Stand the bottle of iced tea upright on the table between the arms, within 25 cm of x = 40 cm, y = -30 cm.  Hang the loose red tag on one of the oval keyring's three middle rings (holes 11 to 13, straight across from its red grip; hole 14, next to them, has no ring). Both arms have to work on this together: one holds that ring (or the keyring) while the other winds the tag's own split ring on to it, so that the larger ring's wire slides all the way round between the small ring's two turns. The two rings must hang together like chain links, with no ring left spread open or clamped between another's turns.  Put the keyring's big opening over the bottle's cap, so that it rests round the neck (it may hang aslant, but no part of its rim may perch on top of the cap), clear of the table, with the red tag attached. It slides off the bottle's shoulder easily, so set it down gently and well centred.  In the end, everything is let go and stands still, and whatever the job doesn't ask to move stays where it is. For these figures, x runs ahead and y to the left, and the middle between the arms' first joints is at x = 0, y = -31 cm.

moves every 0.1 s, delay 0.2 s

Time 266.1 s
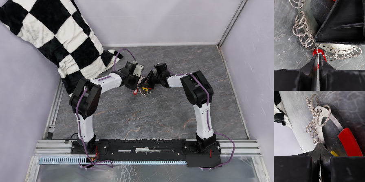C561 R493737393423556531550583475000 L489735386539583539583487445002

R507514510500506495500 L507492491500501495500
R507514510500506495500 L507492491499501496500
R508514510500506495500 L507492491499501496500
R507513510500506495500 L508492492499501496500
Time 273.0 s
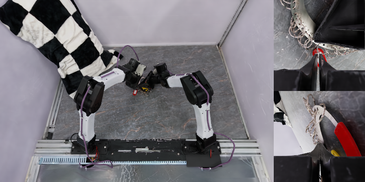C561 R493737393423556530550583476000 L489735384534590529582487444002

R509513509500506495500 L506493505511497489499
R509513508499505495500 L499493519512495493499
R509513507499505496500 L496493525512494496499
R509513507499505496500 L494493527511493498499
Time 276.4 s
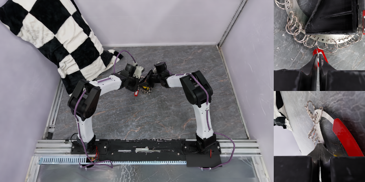C561 R493737395424555534550583477000 L490735383541582539583485446002

R509513501497503496500 L506496497499502498499
R509513501497503496500 L506496497
R509513501497503496500 L505496499
R509513501497503496500 L504496501
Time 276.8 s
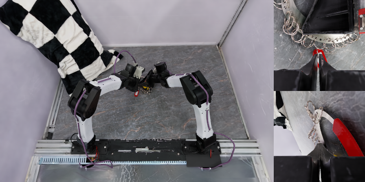C561 R493737395424555534550583477000 L491735382542582538582484445002

R509513501497503496500 L504496501
R509513501497503496500 L502496503
R509513501497503496500 L499496505
R509513501497503496500 L498496506
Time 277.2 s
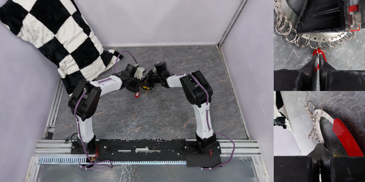C561 R493737396424555535550583477000 L492735381544582536580482443002

R509513501497503496500 L497497506502498500499
R509513501497503496500 L497498506502498500499
R509513501497503496500 L497498505
R509513501497503496500 L498498505
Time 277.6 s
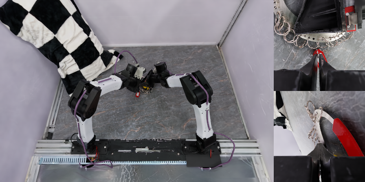C561 R493737396424555535550583477000 L493734381545582536580481443002

R509513501497503496500 L499498504
R509513501497503496500 L499498504
R509513501497503496500 L499498504
R509513501497503496500 L499498504
R509513501497503496500 L499498503
R509513501497503496500 L500498503
R508513501497503496500 L500498503
R509513501497503496500 L500498503
R509513501497503496500 L500498503
R508513500496503496500 L500498502
R508513500496503496500 L500499502
R508513500496503496500
R508513499496502497500
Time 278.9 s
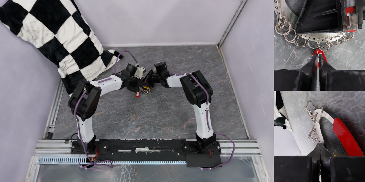C561 R493737396424555535550583477000 L493734381544582536580482443002

R508513499496502497500
R508513499496502497500
R507512498496502497532 L499499500502500500499
R507511498496502497532 L498500500504500500499
R506509498496502496528 L494500500507500500499
R509516493493503493500 L489503497508500502499
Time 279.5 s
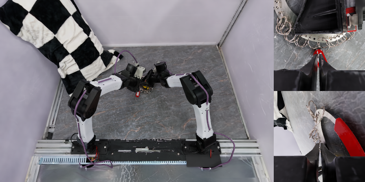C561 R492736397424553536549584479016 L493733382544581538580483443002

R508513492493503493500 L484509495507499504499
R508508492493503493500 L480513495506499506499
R510500491493503493500 L477515497504499507499
R512492490493502494500 L475516499503499507499
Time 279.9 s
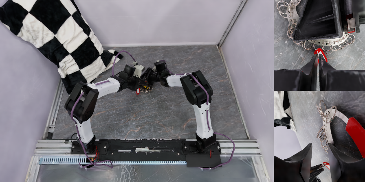C561 R492734398423552537548585480030 L492730385545574550582488444002

R515484488494501494500 L475515500502499507499
R516475488496500495500 L477515499501499507499
R516471491502499492500 L481515495499500507499
R515468494507498490500 L485516492498501507499
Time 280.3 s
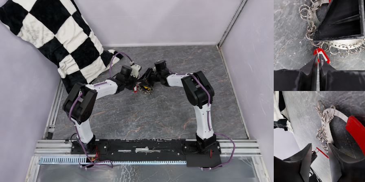C561 R493734396427559536553581475031 L487730389541570558584495446002

R513467498513497487500 L488516488496502506499
R510467501517495485500 L490518485495502506499
R508466503519494483500 L491518483494502505499
R507466505520493482500 L492518483493502505499
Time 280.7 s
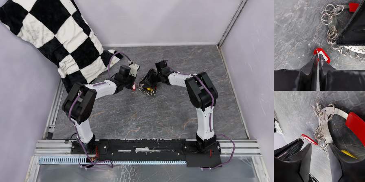C561 R499734392437570535565571475031 L484730392539568562585499447002

R509466508521492481500 L492518483493502505499
R511467509521492481500 L492518483493502505499
R514468510520492481500 L493517483493502505499
R516469511520492481500 L494514486493502504499
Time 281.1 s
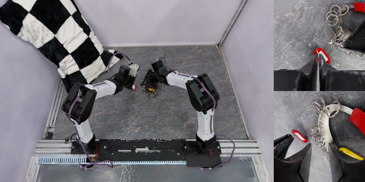C561 R501734390451578539581557489032 L484730392539568562585500447002

R517470511519492481500 L496509490495501503499
R517471511519492481500 L498505494497501502499
R517472510518492481500 L500503496
R515473510516492483500 L501501498
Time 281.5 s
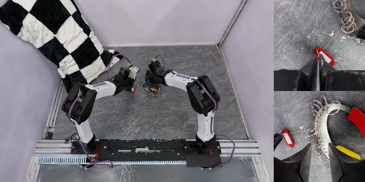C561 R506735389466583544593537503032 L482734388537572559584500446002

R512473510514494488500
R510473511512495491500
R508474510511496494500
R504474509511496495500
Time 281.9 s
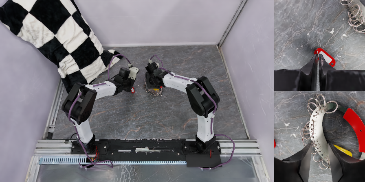C561 R512735388480584550598514515032 L482734388537573558584500446002

R496472512512496499500
R496472511512496500500
R498474511511496500500
R497474511509498503500
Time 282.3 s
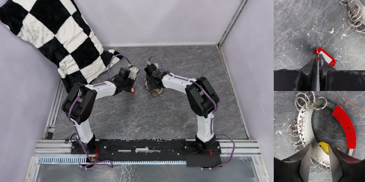C561 R516736387490585552598500520032 L482734388537573558584500446002

R496474511508499505500
R494475510507500507500
R493475510507500508500
R493475510507501509500
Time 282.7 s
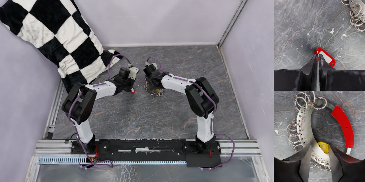C561 R517736388492584554597494523032 L482734388537573558584500446002

R492475510507501509500
R492476510506501509500
R489476511506500509500
R488478511506500508500
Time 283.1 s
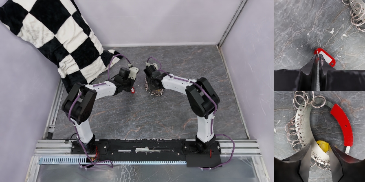C561 R517735387493584554597493523032 L482734388537573558584500446002

R488483510505500508500
R490489508504500506500
R493495506502500504500
R496497504
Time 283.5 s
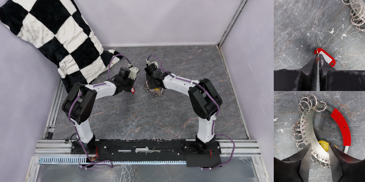C561 R516731388489581557597496523032 L482734388537573558584500446002

R498498503
R499498502
R499498502
R499498502
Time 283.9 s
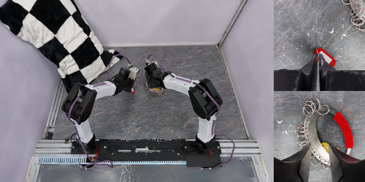C561 R515730389487580558597499524032 L482734388537573558584500446002

R499499502
hold
R501502499
R501503499
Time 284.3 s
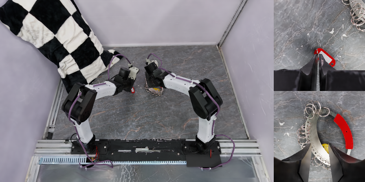C561 R514729390486580559597499523032 L482734388537573558584500446002

R501503499
R501503499
R501503499
R502503500499498499500
R504503501498495499500
R507503504497489498500
R509504507497483497500
R510504508496477496500
R509505508495472496500
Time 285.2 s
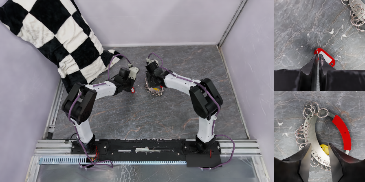C561 R516729391484580558596500526032 L482734388537573558584500446002

R508507506494470495500
R508511504493468495500
R509515500492468494500
R508515497492470495500
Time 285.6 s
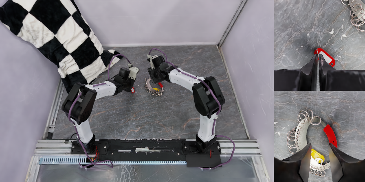C561 R519727397475581553589499545032 L482734388537573558584500446002

R506514495492474495500
R504513494493477496500
R503513494493479497500
R504513494493480497500
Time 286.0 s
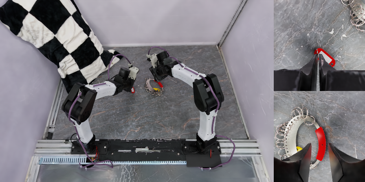C561 R523728400467584544577497564032 L482734388537573558584500446002

R504513493493484497500
R503512493493485498500
R502512492494486498500
R501512491494489499500
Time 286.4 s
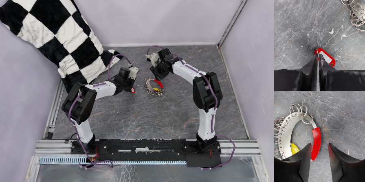C561 R524728401463585537567497574032 L482734388537573558584500446002

R501512491494492499500
R500512490494494499500
R499511491495495500500
R499511492495496500500
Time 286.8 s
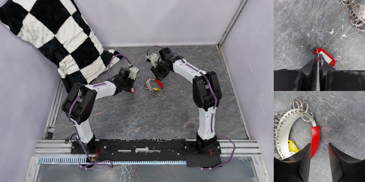C561 R525728401462586533562497578032 L482734388537573558584500446002

R499511492495496500500
R499510493496497500500
R500507495497498500500
R500502497
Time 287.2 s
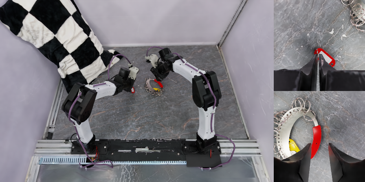C561 R525730400461587530560499580032 L482734388537573558584500446002

hold
hold
hold
R499502501
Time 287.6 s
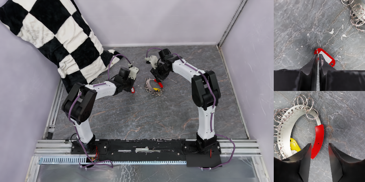C561 R524731399460588528558501581032 L482734388537573558584500446002

R498504501
R496508502
R495512504
R495512504
R494511506
R494508507
R493507508
R493507507
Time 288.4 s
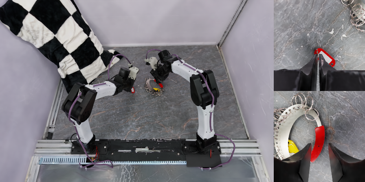C561 R524735399461588526558502581032 L482734388537573558584500446002

R493507507
R492506507
R493504506
R493502505
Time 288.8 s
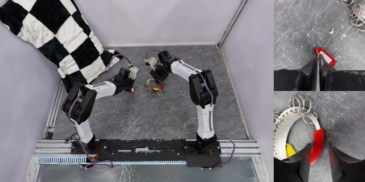C561 R524737400461588526558502581032 L482734388537573558584500446002

R493500505
R494500505
R494500504
R494501504
R494500504
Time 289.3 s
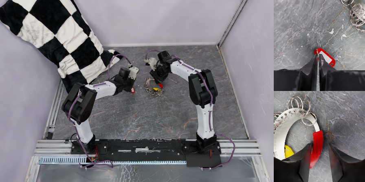C561 R524737400461588526558502581032 L482734388537573558584500446002

R496500502
R498500502
hold
R502500501
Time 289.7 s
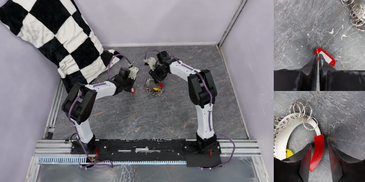C561 R522737401460587527558501581032 L482734388537573558584500446002

R502500501
hold
R501500500500499499468
R501500500500499499468
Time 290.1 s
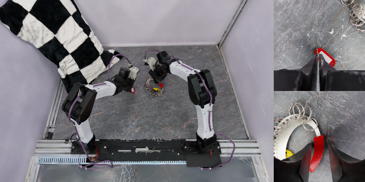C561 R522737401460587528559501581032 L482734388537573558584500446002

R501500500500499500480
R501500499500499500483
R501500499500499500483
R501500499500499500483
